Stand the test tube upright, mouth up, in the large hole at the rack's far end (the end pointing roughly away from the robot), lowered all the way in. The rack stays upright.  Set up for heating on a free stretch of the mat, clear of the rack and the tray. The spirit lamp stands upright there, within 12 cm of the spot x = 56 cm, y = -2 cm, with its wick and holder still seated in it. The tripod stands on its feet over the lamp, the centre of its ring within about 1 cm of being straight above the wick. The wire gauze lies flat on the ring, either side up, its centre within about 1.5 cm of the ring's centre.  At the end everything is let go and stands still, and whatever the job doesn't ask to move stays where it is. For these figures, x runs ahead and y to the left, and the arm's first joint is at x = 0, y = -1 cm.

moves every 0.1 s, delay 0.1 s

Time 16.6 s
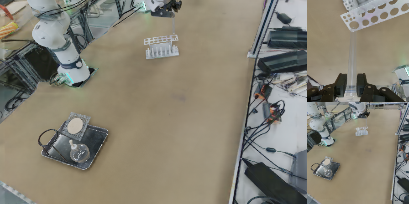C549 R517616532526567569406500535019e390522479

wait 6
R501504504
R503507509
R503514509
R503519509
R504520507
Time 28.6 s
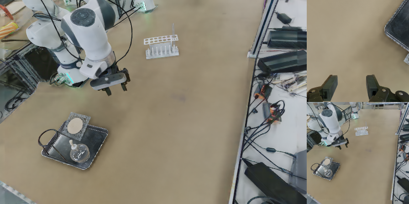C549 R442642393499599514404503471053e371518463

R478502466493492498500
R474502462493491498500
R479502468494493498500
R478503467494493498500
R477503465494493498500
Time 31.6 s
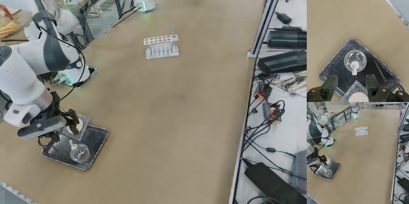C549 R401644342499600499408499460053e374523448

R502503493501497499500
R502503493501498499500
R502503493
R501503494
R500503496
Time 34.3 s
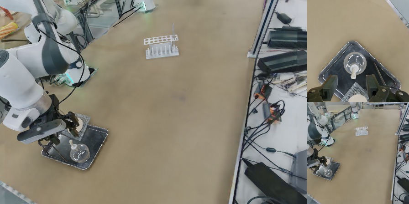C549 R402645340500600500409500459053e375524446

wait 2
R500511499
R499523498
R499532498
R500536494
R501536492
R502532491
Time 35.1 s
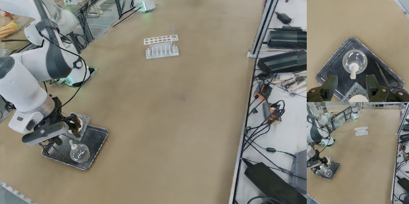C549 R401652342500600501408500460053e377525445

R503524490
R503520490
R502517490
R502516490
R501517490
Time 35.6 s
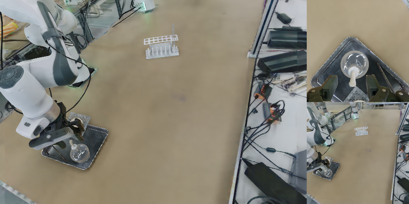C549 R401658342499600501408500460053e379527442

R501516490
R501515491
R502515491
R502513491
R502511491
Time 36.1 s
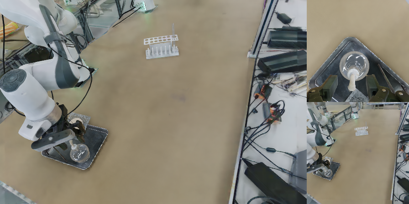C549 R401661342499600501408500460053e380528441

R501510491
R501509491
R500507492499498500460
R500505494500499500460
R501502495500499500460
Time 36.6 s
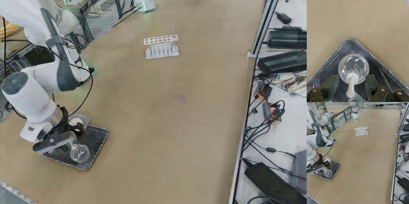C549 R401663341500600500409500459044e381529439

R502499495500499500460
R502498496500500500464
R502498498500500500471
R501499500500500500476
R500499500501500500476
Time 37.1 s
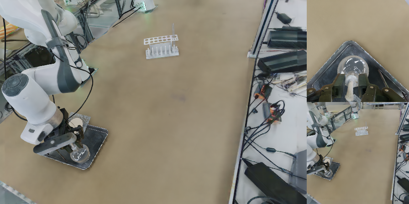C549 R402663340500600500409500458025e381530439

R500499501501500500476
hold
R500499502
R499499502
R499499502
R499499502
hold
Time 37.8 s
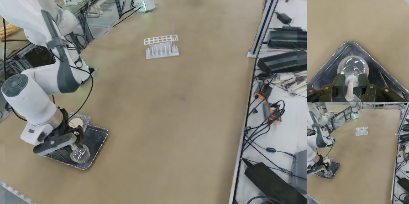C549 R401663340500600500409500458025e381530438

hold
hold
hold
R503491506
R506482512
R514471528
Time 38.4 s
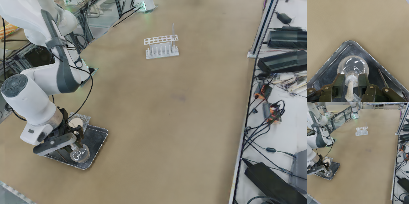C549 R402663340500600501409501458025e380529440

R522462543
R525462552
R524466556
R521472556
R520479554
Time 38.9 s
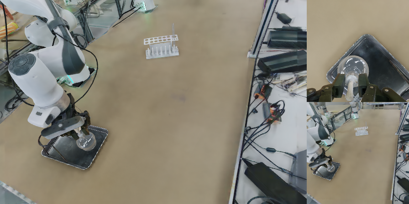C549 R412651352501600501410501457025e376523449

R521483552
R523485551
R525487549
R526488548
R526489547
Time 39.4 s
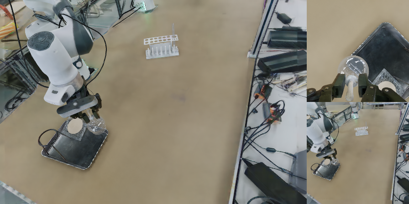C549 R423646367501600502410501457025e371519458

R527492546
R528494545
R529496543
R530498541
R530500540498502501490
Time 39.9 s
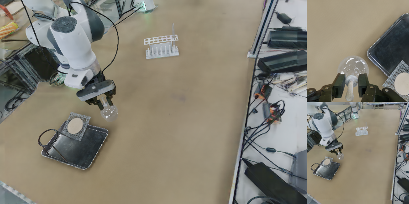C549 R436644381501600502410502457025e370518462

R530501538498502501490
R531504536498502501490
R532506534497502501490
R533508532497502501490
R535512529497501501490
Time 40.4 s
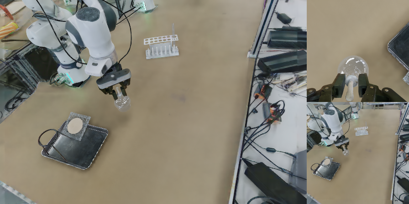C549 R449645394500600502410501457025e373518464

R538516525497501501490
R541518521497502500490
R544521517497502500490
R546523515497502499490
R546524515498502499490
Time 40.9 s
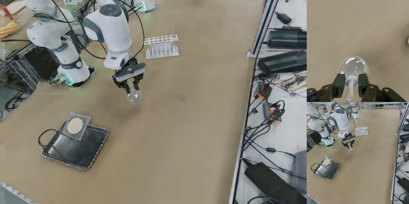C549 R462649404499600502410500456025e379520464

R535519509498502499490
R532519507498503499490
R529518505498503499490
R528518505498503498490
R527517505498502498490
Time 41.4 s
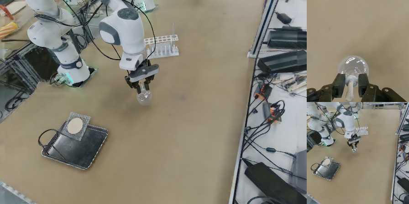C549 R472655408498600502410499457025e387523461

R524516505498502498490
R519515503498502498490
R516513502498502498490
R513513501498502498490
R512512501498503498490
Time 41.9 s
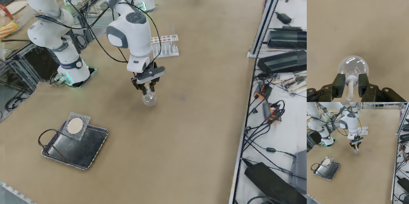C549 R477660409498600502410499456025e392525460

R511510501498503498490
R509509501498502498490
R508509501498502498490
R507508501498502498490
R507507502498502498490
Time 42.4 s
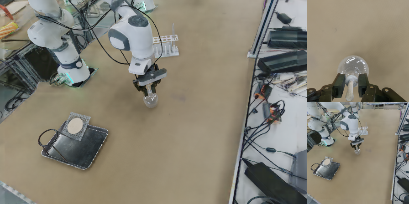C549 R478662409498600502410499457025e394526459

R507505502498502498490
R507504502498502498490
R507503501498502498490
R507503501498502498490
R505503502
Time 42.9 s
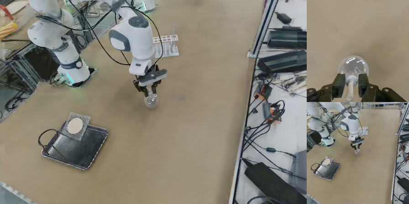C549 R479663410499600501410500457025e395527459

R502502501
hold
R497500499
R497500498
R497500499
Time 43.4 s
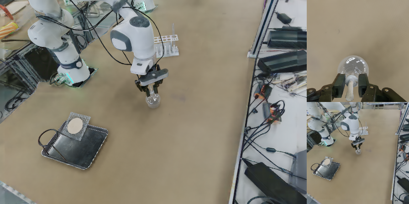C549 R480664410500600500409500459025e395527459

R497500500
R498500501
R498500501
hold
R498499501
R498499501
R498499501
R498499501
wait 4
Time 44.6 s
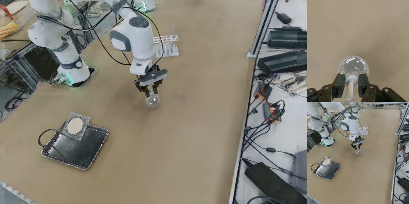C549 R480664410500600500409500459025e395527459

hold
hold
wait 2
R500499499500500500522
R501499499500500500522
R501499499500500500522
